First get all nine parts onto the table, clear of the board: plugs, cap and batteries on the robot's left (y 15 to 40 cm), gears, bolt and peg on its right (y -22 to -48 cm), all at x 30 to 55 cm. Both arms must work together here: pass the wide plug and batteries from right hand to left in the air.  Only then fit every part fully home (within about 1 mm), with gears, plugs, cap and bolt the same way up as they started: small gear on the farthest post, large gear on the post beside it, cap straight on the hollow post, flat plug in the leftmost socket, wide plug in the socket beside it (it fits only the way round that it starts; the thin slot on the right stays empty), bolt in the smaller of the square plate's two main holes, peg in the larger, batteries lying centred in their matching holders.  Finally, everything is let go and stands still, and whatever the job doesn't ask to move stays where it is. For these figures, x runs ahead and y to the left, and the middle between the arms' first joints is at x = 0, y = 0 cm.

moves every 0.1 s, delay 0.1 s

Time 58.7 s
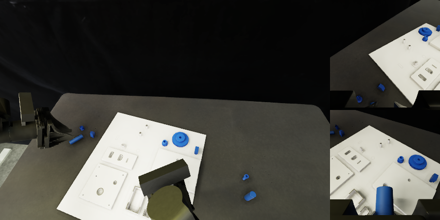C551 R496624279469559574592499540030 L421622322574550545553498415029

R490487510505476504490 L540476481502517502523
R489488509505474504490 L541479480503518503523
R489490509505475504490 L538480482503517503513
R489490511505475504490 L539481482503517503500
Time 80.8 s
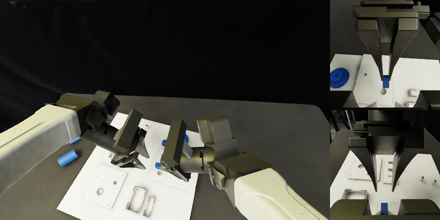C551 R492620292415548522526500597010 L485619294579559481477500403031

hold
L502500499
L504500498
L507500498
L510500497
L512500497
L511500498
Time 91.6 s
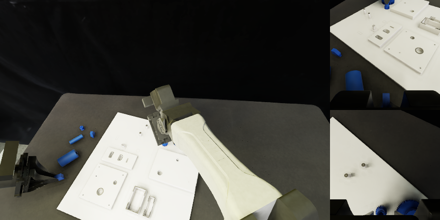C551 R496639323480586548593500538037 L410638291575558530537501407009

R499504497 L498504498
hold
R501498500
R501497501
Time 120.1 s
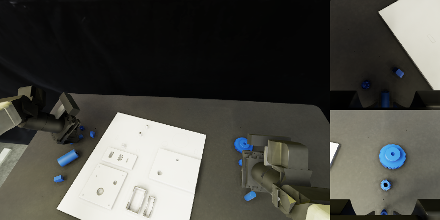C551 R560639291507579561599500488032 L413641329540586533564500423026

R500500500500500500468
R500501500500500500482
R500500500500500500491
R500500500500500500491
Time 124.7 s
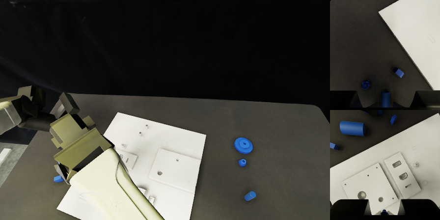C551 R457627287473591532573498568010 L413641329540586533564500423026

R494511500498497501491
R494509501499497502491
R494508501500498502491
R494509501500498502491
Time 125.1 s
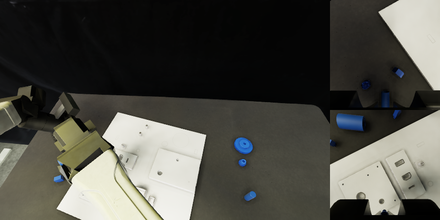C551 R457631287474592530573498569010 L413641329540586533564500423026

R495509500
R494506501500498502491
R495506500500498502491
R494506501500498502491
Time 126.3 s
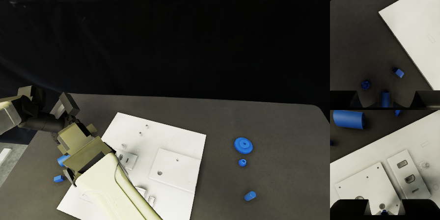C551 R456634287473591530572499569010 L413641329540586533564500423026

R498501499
hold
hold
R499501500
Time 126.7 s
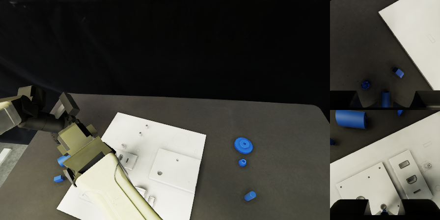C551 R456635287472592529571499570010 L413641329540586533564500423026

R498500500
R498499500
hold
hold
R499499502
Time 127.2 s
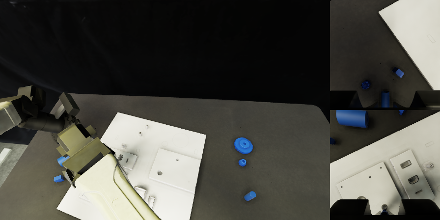C551 R456635287472592529571499570010 L413641329540586533564500423026

R500499502
R499499502
R499498502
R499497502
R499497502
R500497501
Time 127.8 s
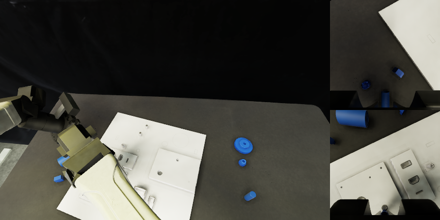C551 R455635287472592529571499570010 L413641329540586533564500423026

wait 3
R502502501
R502504501
R502506501
R502508499
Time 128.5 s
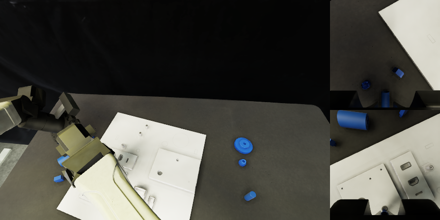C551 R455635287471591530571499570010 L413641329540586533564500423026

R503508498
R504507498
R503504498
R503504498
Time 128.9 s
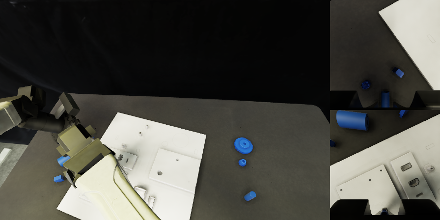C551 R455636288471591530571499570010 L413641329540586533564500423026

R503504497
R503504498
R503504498
R503503497
R503503497
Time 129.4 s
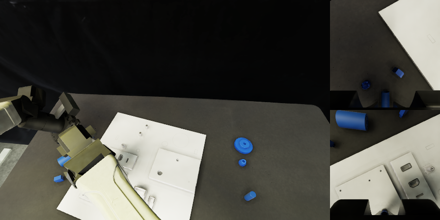C551 R455637288471591530571499570010 L413641329540586533564500423026

R503501497
R503501497
R503501497
R503501497
R503501497
R503501497
R503500497
R503500497
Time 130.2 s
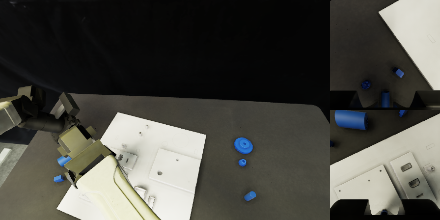C551 R455637288471591530571499570010 L413641329540586533564500423026

R503500497
R503500497
R503500497
R502500497
R503500497
R503500497
R502500497
R502500497
R503500497501500502491
R502500498505500505491
R502500498508500508491
R503501498509500509491
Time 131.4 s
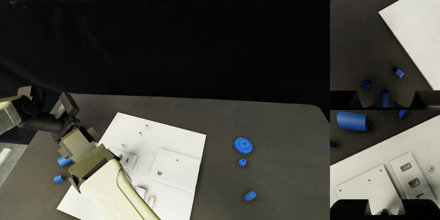C551 R455637287467588534571499570010 L413641329540586533564501423026

R501500499510500510491
R500499500510500511491
R499499501507500507491
R499499501504500504491
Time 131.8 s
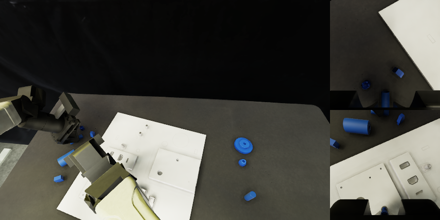C551 R456637286458580543571500570010 L413641329540586533564501423026

hold
hold
hold
hold
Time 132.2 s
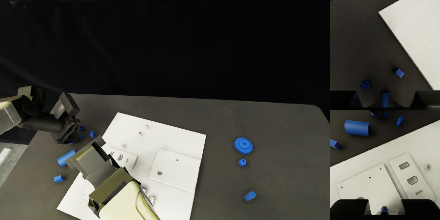C551 R456637286458580543571500570010 L413641329539586533564501423026

R500497500
R500495500
R500492500
R500490501
R500487500
R500485500
R500485500
R500484501
R499484502
R499484502
R499484502
R499485502
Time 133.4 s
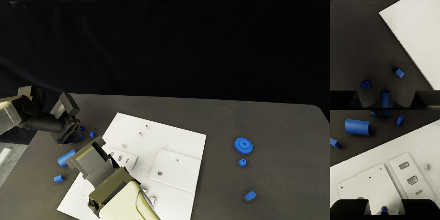C551 R456637286458580543571500570010 L413641329539586533564501423026

R499485502
R499485502
R499487502
R500489501
R500487501
R500484501
R500481501
R500479501
R499479501
R499479502
R499479503
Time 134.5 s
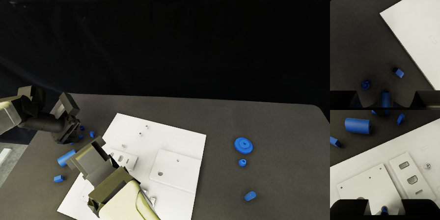C551 R457637285458581542571500570010 L413641329539586533564501423026

R498479503
R498479503
R498479503
R498479504
R498479504
R498481503
R499483502501500501491
R499481502
R499478502
R498475503
R498474504
R497474506503500502491
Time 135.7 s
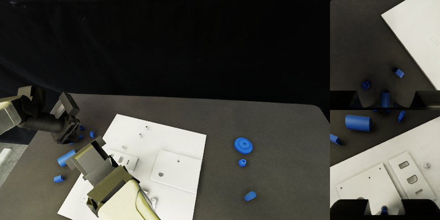C551 R458637284460583539571501571010 L413641329539586533564501423026

R496474507504501503491
R495475508505501503491
R495477508505501503491
R494478509505501503491
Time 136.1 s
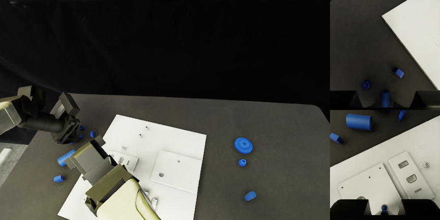C551 R458636284460583539571501571010 L413641329539586533564501423026

R494479509505501503491
R494480509505500504491
R489482512506500506491
R488484514507500506491
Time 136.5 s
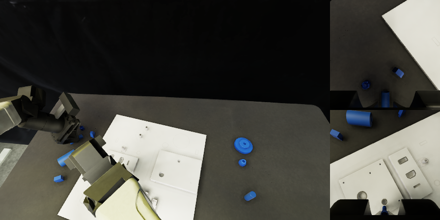C551 R459634282462584537571501571010 L413641329539586533564501423026

R489488513506500505491
R491493510505500504491
R494497507503500503491
R497499505
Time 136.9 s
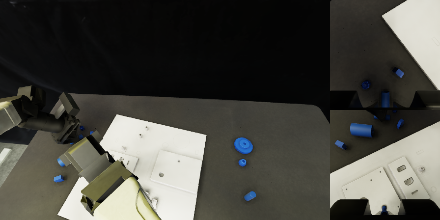C551 R457630285458581541571501571010 L413641329539586533564501423026

R499501502
hold
R502502500
R502503499
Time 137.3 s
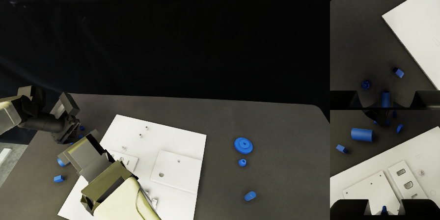C551 R456630286457580542571501571010 L413641329539586533564501423026

R502503499
R502503499
R502503499
R502503499
R501503498
R501503498
R501503498
R501502498
R500499499
R500495500499500498491
R500499499496499495491
R500502499493499492491
R500509499492499491491
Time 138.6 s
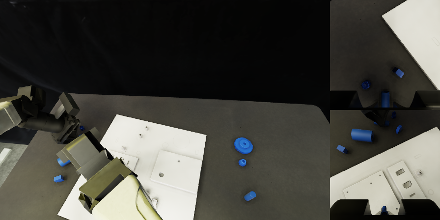C551 R455626287457580542570501571010 L413641329539586533564501423026

R504522493489499488491
R508531487486498484491
R508529487487498486491
R507524488490498488491
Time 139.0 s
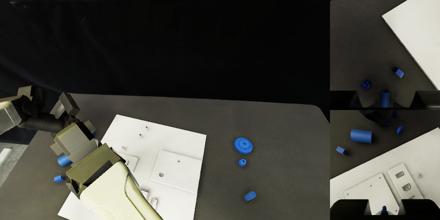C551 R455628288464586536570500572010 L413641329539586533564501423026

R508520488492499490491
R505516491494499493491
R503514495496499495491
R502514495496499496491
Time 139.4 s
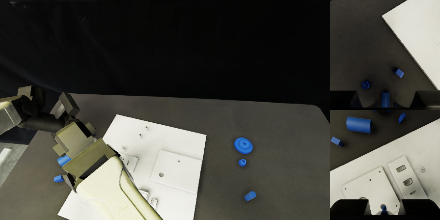C551 R457629286468589531569500572010 L413641329539586533564501423026

R500514496497500496491
R499513497497500497491
R499512498498500497491
R500508497
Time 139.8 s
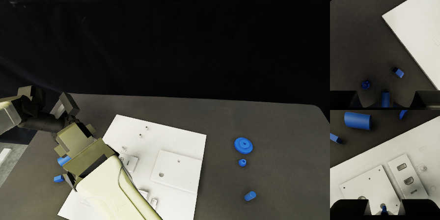C551 R457632285470591529569500572010 L413641329539586533564501423026

R499502498
R498498500
R498497501
R499498502
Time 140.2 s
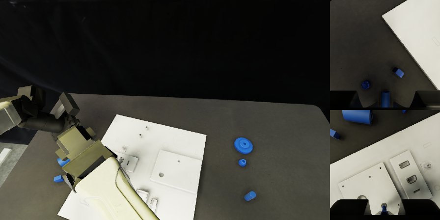C551 R457633284471591529569499572010 L413641329539586533564501423026

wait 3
R499500500
R500502500
R500503500499500500491
R500504499
R500505499
R500506499
R500506499
R500506499
R500506499
R500506499
R500506499
R500506499
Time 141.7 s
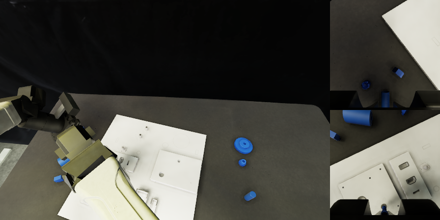C551 R457633285471591529569499572010 L413641329539586533564501423026

R501506498
R501504498
R501502499
hold
